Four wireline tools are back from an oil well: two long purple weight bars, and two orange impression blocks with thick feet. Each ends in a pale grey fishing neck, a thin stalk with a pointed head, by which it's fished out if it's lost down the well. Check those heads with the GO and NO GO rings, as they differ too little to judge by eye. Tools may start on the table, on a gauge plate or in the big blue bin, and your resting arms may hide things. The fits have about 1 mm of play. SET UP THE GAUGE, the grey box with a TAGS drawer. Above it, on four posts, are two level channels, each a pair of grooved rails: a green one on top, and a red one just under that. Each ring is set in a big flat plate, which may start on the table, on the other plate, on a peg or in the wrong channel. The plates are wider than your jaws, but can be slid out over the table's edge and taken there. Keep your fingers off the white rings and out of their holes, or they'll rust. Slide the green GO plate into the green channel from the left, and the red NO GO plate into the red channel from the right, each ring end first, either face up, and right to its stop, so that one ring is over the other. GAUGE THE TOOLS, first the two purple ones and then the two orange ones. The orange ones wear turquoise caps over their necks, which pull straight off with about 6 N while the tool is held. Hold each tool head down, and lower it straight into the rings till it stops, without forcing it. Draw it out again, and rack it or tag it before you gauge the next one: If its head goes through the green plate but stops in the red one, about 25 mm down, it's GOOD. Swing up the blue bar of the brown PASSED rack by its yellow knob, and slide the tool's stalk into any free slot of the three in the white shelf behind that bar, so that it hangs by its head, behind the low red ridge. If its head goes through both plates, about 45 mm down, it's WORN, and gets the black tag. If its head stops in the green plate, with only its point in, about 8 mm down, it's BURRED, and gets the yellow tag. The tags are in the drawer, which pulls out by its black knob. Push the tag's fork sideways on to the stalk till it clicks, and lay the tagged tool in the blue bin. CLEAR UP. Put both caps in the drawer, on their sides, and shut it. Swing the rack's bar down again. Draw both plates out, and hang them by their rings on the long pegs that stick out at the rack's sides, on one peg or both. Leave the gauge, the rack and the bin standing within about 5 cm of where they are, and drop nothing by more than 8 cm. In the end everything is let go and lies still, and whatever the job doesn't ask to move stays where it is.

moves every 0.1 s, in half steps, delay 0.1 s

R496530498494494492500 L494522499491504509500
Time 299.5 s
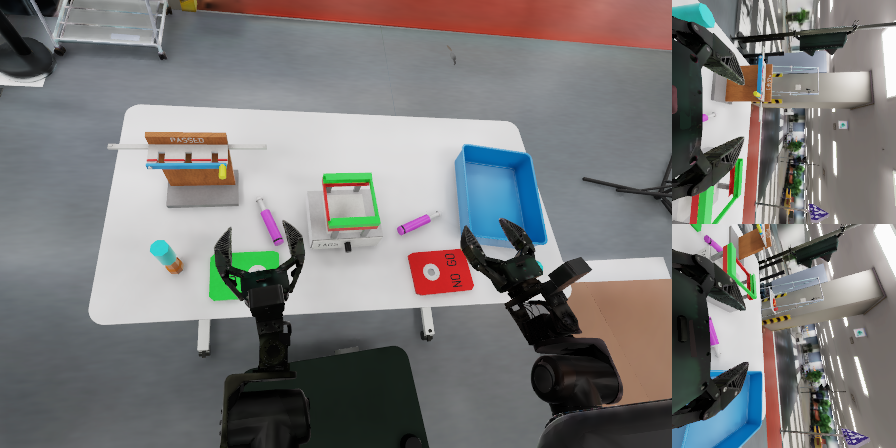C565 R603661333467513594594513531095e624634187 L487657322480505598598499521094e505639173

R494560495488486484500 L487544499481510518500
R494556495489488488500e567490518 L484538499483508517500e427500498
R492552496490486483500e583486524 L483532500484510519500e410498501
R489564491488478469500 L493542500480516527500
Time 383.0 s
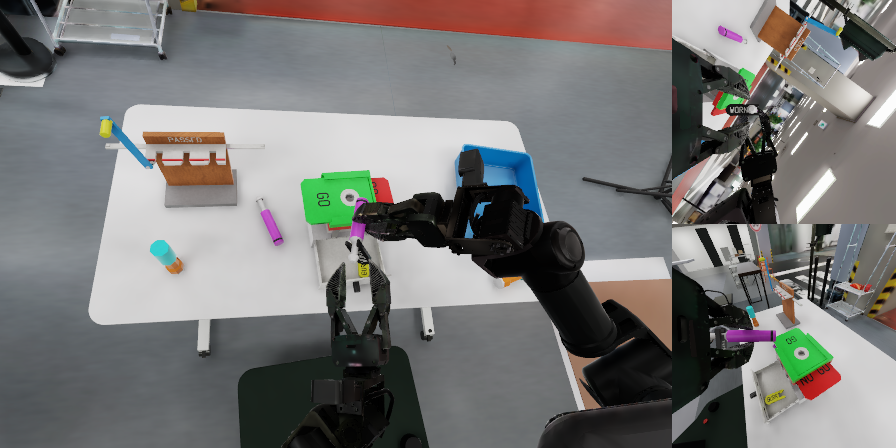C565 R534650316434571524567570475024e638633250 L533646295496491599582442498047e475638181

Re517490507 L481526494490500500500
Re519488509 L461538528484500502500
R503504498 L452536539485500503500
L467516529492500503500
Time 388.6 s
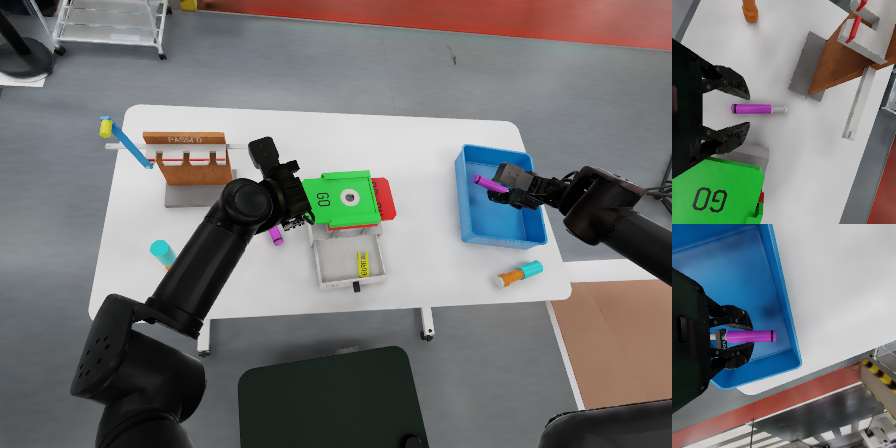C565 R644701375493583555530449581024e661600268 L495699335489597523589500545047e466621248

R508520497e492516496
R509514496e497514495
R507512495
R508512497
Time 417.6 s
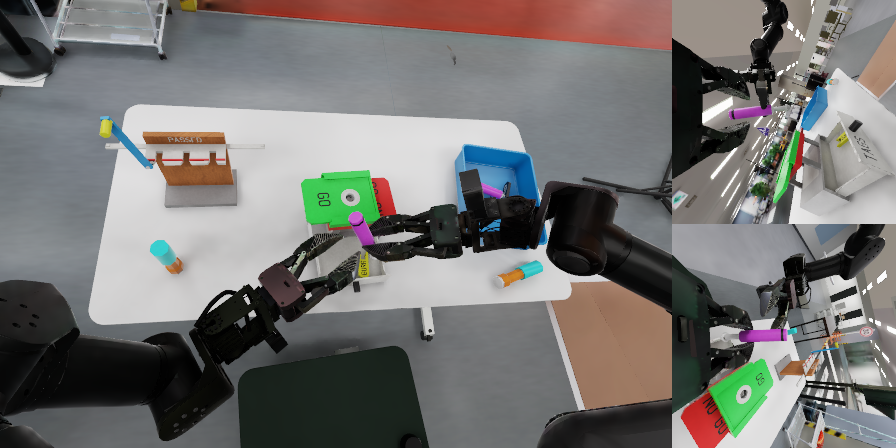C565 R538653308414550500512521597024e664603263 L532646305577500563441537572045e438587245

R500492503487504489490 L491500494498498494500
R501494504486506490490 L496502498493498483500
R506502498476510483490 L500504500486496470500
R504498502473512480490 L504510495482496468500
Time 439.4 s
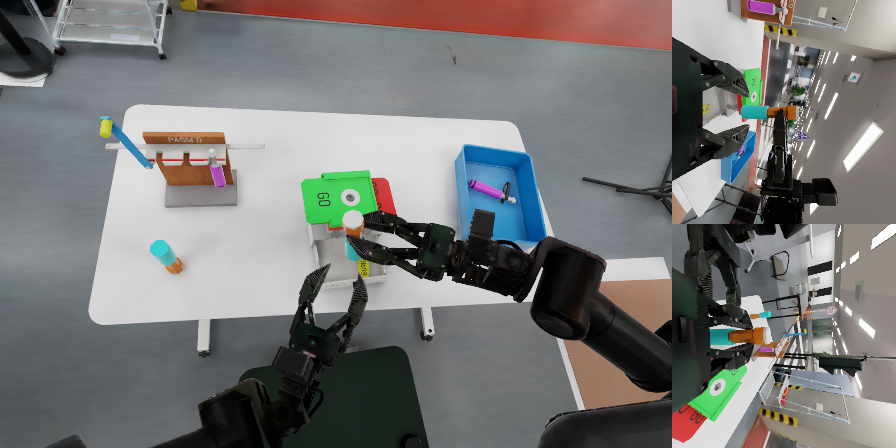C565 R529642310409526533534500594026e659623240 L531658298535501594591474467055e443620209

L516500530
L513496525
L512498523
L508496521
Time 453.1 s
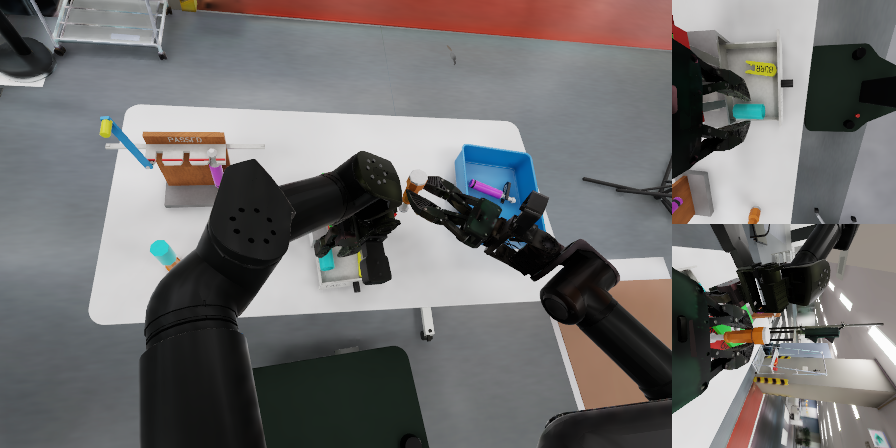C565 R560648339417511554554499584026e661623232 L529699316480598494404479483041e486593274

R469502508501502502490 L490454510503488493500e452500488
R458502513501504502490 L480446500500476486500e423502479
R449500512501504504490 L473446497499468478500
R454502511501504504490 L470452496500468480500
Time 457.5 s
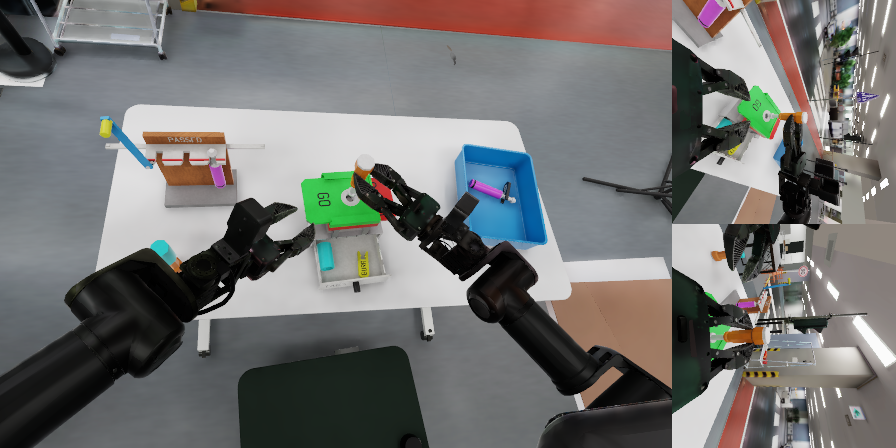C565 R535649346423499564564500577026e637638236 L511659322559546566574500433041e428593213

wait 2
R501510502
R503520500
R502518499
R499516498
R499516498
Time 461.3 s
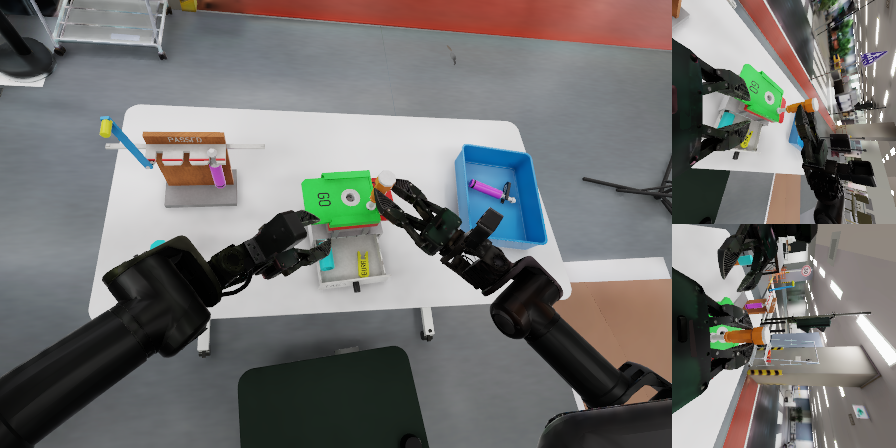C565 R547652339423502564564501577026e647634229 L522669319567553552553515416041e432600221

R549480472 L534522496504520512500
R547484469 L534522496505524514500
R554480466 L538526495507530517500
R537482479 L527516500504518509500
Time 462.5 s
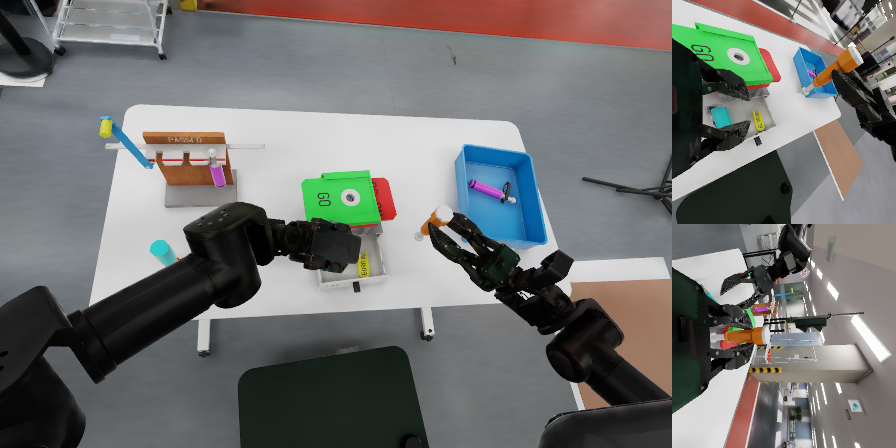C565 R574651322424501564564501576026e664620212 L539684314565574519486535407041e444605241

R522480487 L528514497508532519500
R522480489 L524514500510534520500
R517480490 L523512498508534519500
R516482491 L523512498508534519500
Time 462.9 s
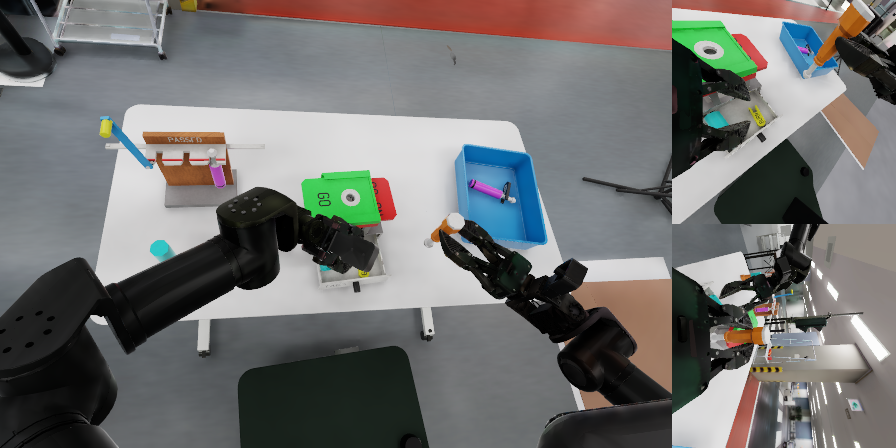C565 R579651319424501564564501576026e666617210 L543688313557582508460536416041e450605249

R514482492 L522512499507534520500
R514482495 L522510499507534520500
R512482496 L518508502510534520500
R512482496 L517508500510534520500
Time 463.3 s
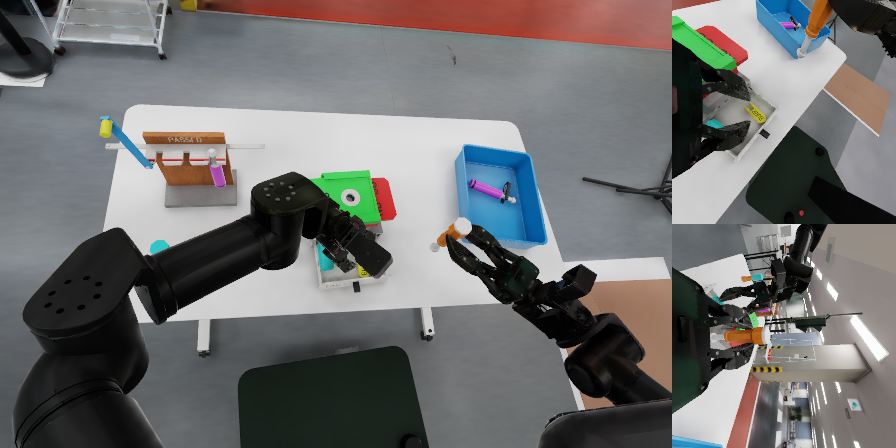C565 R582651317423501564564501577026e668615208 L546691313545589500436532430041e458603257

R507482500 L517508500508534519500
R502482503 L517506500507534520500
R499480506 L513506501508534521500
R499480506 L514506500510534520500
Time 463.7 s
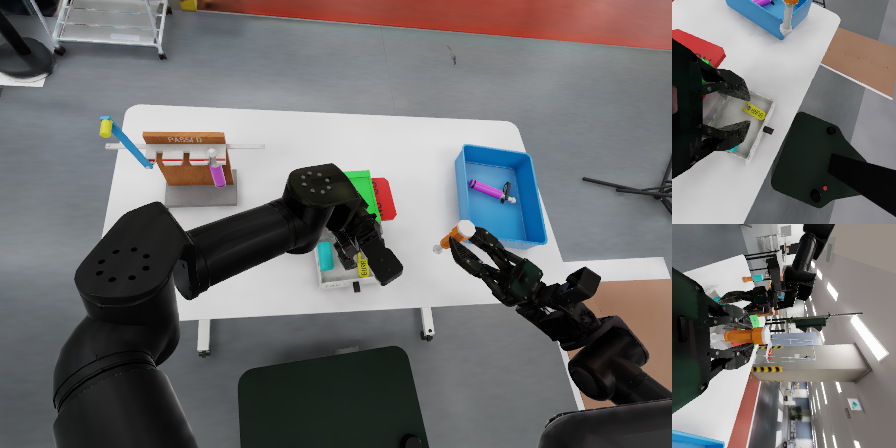C565 R583651316423501564564501576026e668614207 L548693312531595496417525450041e466601264

R498486504 L512506499510534520500e547494525
R498490501 L512506499508534521500
R498494501 L514506500507534520500
L513504501507534520500
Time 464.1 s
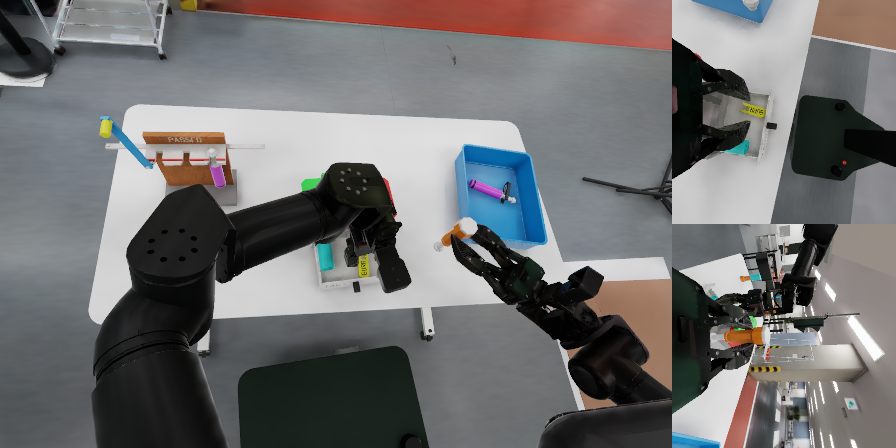C565 R583649317423499564564501577026e668614207 L550695312515599496405513473041e475599269

L510504500508534521500
L510504500510534520500
L507502500505522511500
L504500502501506504500e513506501
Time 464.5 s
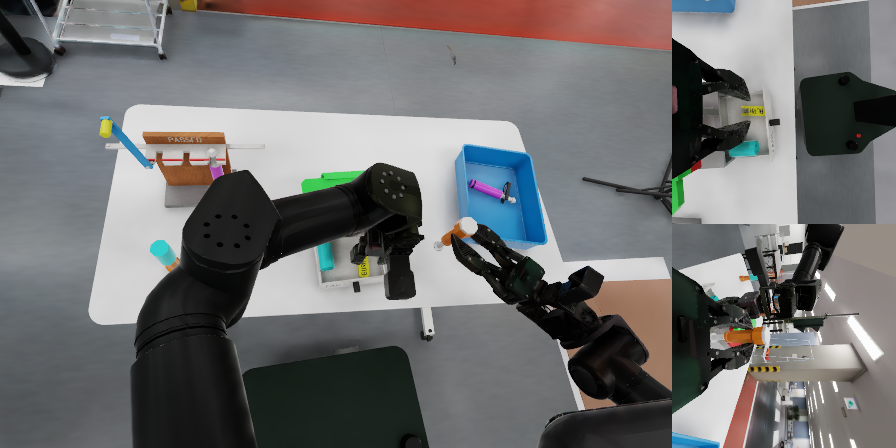C565 R583649317424499564564501576026e668614207 L552696311501600500400501496041e485596273

Le503508498
L507500495
L504500495
hold
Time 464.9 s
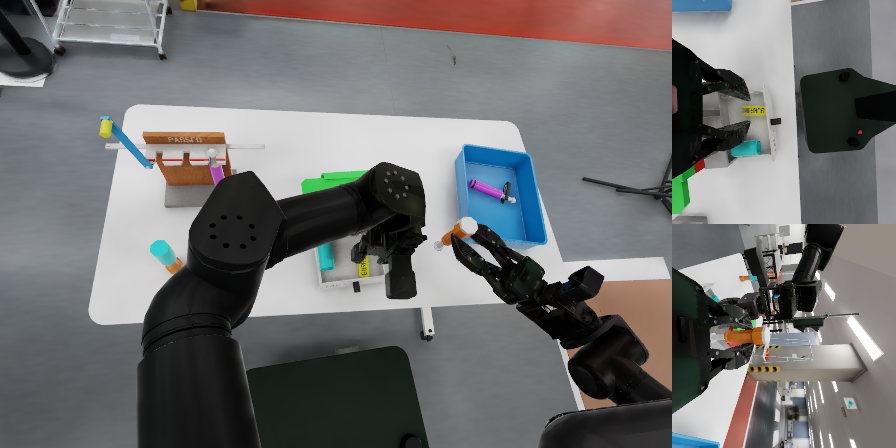C565 R583649317424499564564501576026e668614207 L551696312499600500400499497041e486597273

hold
hold
L499524498
L499542498
L495546493
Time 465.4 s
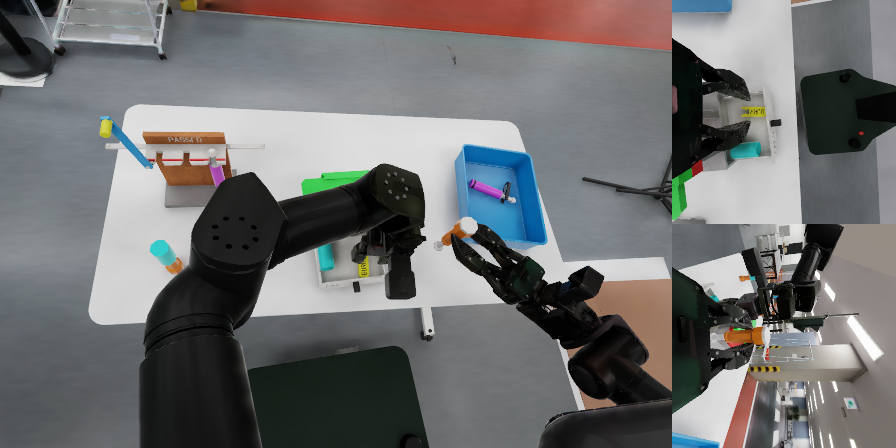C565 R583649317424499564564501576026e668614207 L552698312500600501400500497041e487598273

L498530494
L499524496
L499524498e506522491
L498522497e505524489
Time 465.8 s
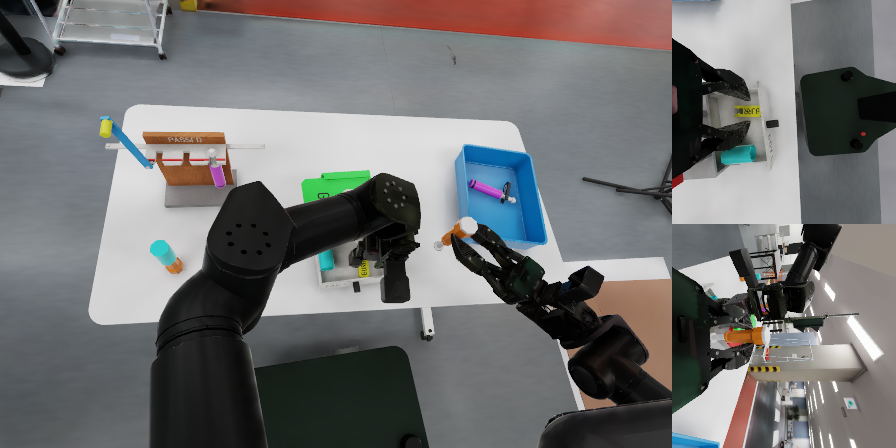C565 R583649317424499564564501576026e668614207 L551704312500600501400500497041e489600272

L501520494
L502516496
L502512499
L499512498
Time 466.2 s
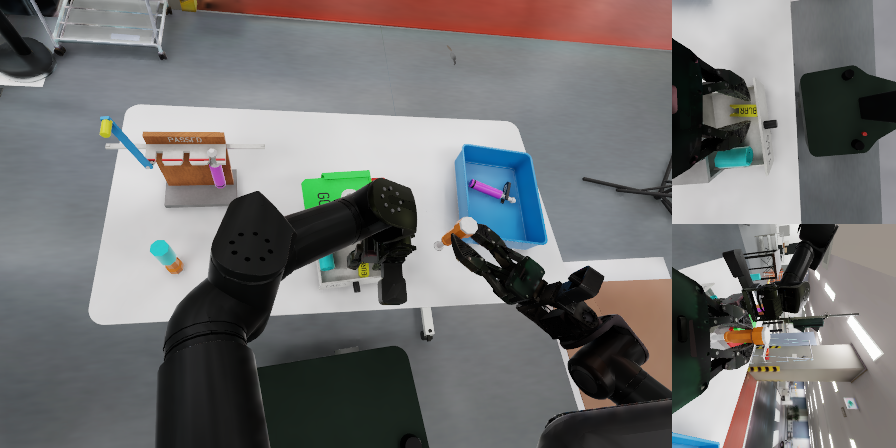C565 R583649317424499564564501576026e668614207 L551708312500600500400500497041e490604271

L499516498
L499512498
L499506496
Le498510494
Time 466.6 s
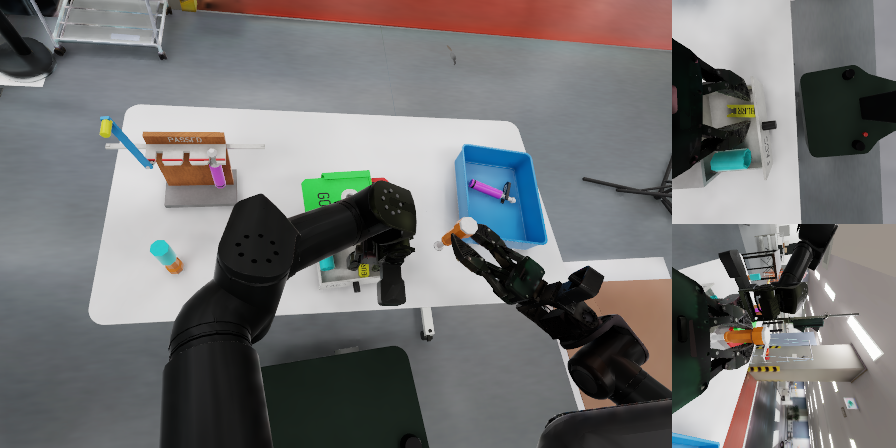C565 R583649317424499564564501576026e668614207 L552709312500600500400500497041e492604271

Le498510494
hold
L496502501
L495502503
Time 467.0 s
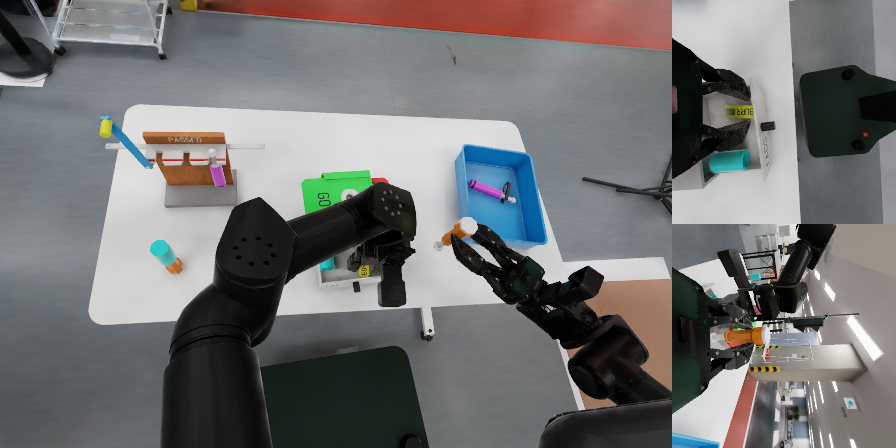C565 R583649317424499564564501576026e668614207 L552710311500600500400500497041e492605270

hold
hold
hold
hold
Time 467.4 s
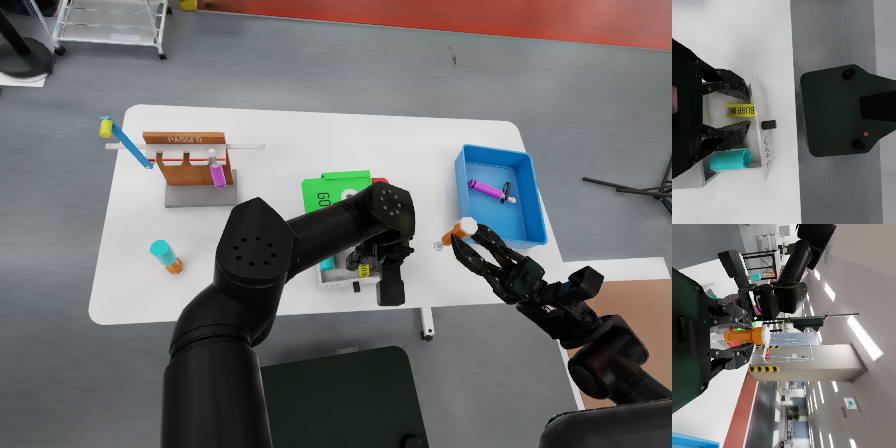C565 R583649317424499564564501576026e668614207 L551710312500600500400500497041e491605270

L500500497500502500460
L499500498500502500460
L500500500500500500469
L497502500500500500476
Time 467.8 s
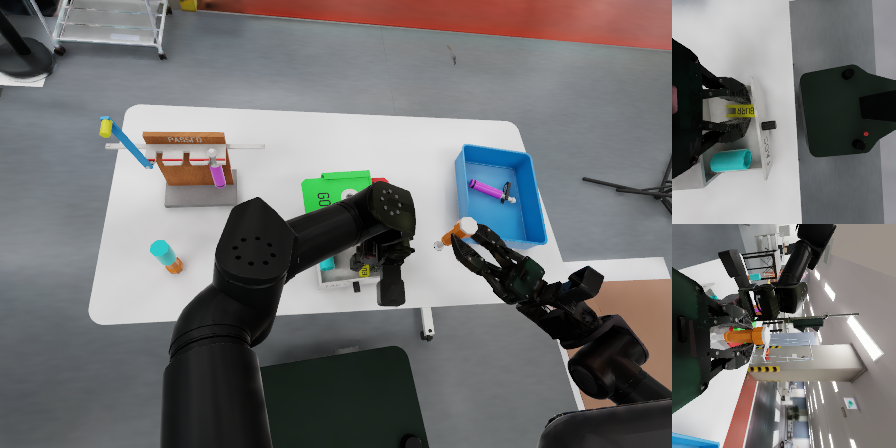C565 R583649317424499564564501576026e668614208 L552710311500600500400500498025e491605270

L499502498500500500476
L499502498500500500476
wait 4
R475494503488502501490 L500472500
R450488506478504501490 L500442500
R434478503477502502490 L506418508
R458484500487500502490 L505444511
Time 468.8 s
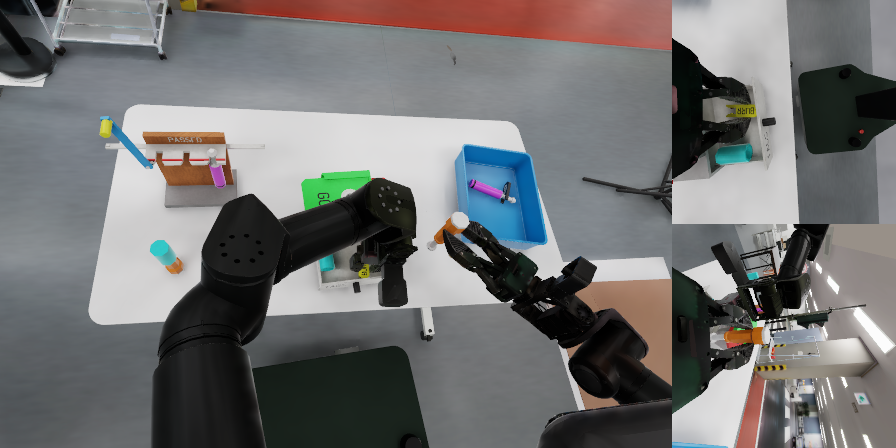C565 R577648318426506567567509574026e669613209 L551704310499600499400499498025e487604270

R454482501483502504490 L505452494511496492490
R441488507469506505490 L505446469518494484490
R447476501481502504490 L506458467512498486490e430514471
R451478503481502504490 L500460468515494487490e429520460
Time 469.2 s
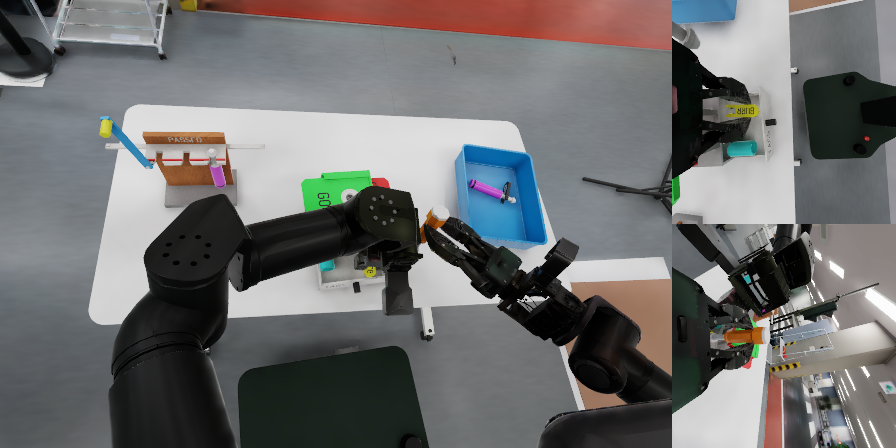C565 R568646319428515568569524569026e669614213 L551694308504600508400505496025e475603267

R442492505466506504490 L503450466524490478490
R435482502466506504490 L499444461526492474490
R439480504467506506490 L494444470527490476490
R446486504467506506490 L490446480529490475490
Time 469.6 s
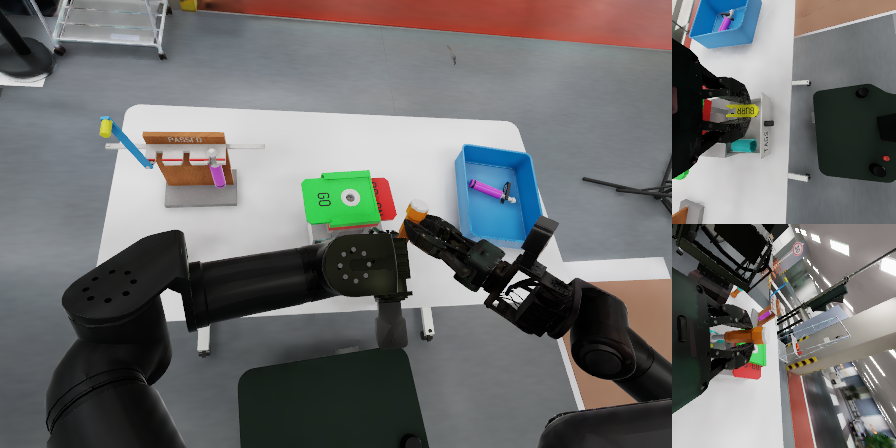C565 R557646319431530566572541556026e666619220 L551685302517595526402520491025e460606257

R450490506467506506490 L492450481527490476490
R455490505467506506490 L490458485527490479490
R460494506465506506490 L493460487527490476490
R466496507465506506490e445536544 L491468487525490477490
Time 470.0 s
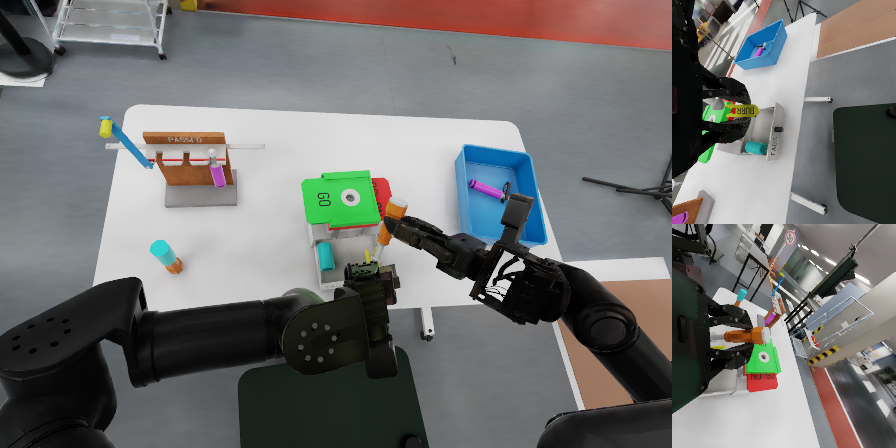C565 R548647319433545559572558538026e657627229 L549674301529582549408538491025e449608244

R470498506466508504490e445532539 L490472490525490477490
R473498507466510507490 L492476489524490478490
R473502504465508506490 L492478489524490478490
R478504503465508506490 L495480489525490477490
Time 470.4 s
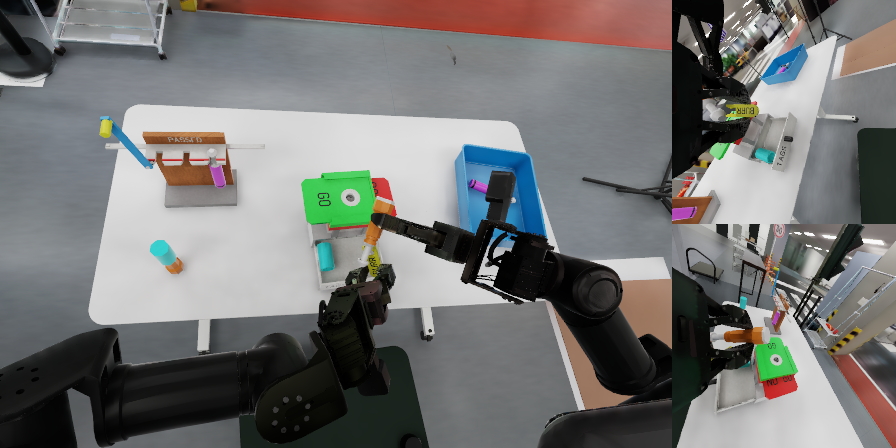C565 R542648319434557549571568516026e647632237 L547666301538564567416555495025e443611232

R478500503465508506490 L493486490524490478490
R482502503465508506490 L493492490524490478490
R482502503465508506490 L494490495527488479490e513538449
R485504503463508504490 L494496492525488480490
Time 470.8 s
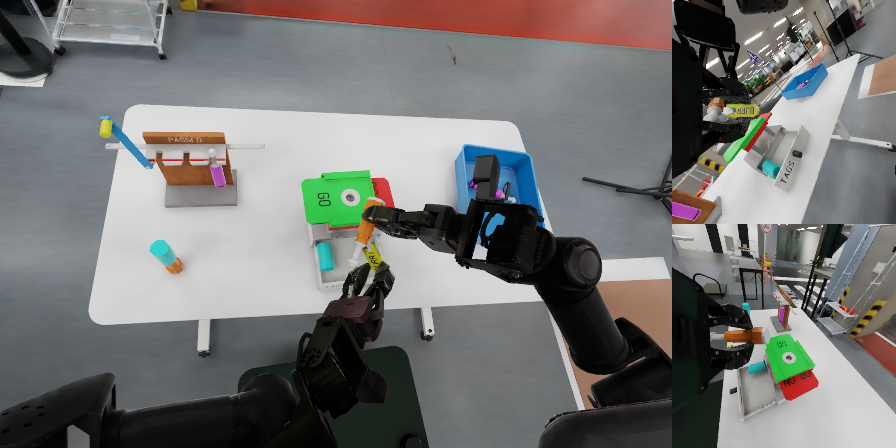C565 R538649318434567535569572492026e640635244 L546660301541540582427568503025e442616222

R484502502466506504490 L498496494522490479490
R491500504481504504490 L500500497512494486490
R497500502e513490515 L500498497515494487490
Re524486513 L500484503525490480490
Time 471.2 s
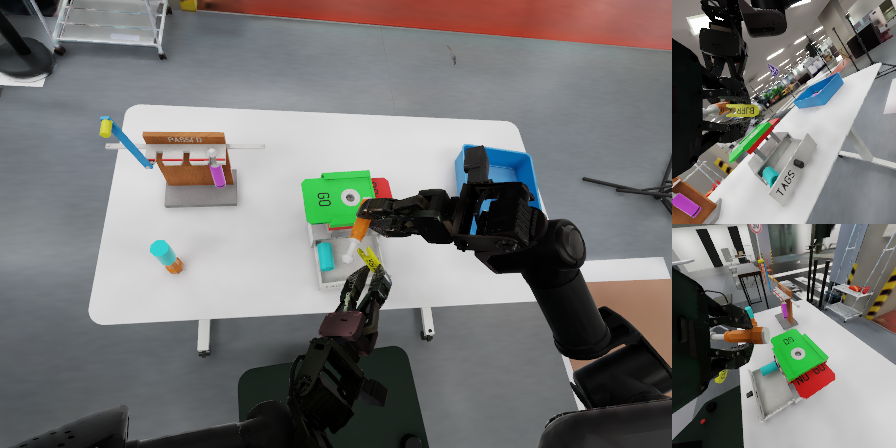C565 R536649318433570524566571475026e635635248 L545659300540522589436576510025e447623215

L499492498527488479490
L502492499528490477490
L503500500515494487490
Re509494506 L502504503
